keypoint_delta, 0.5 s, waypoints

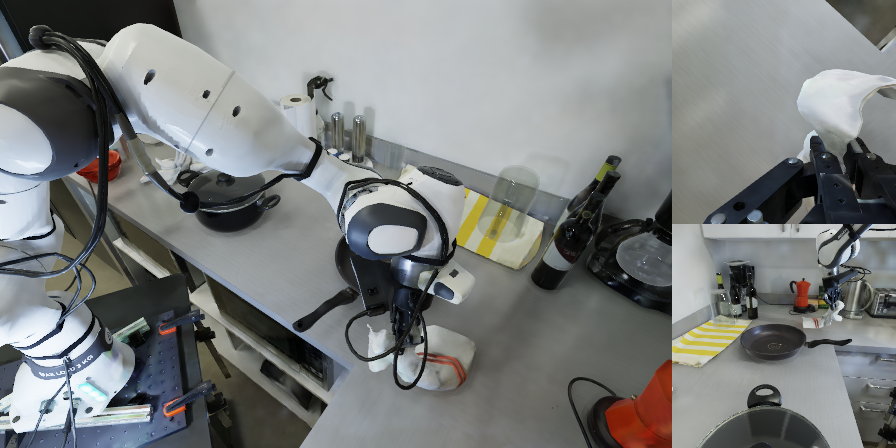R 116 605 329, -10 96 -25, -11 24 97, 7. Camera 770, 0 67 74, 100 0 0

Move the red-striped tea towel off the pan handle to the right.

R541501386495502509496499495
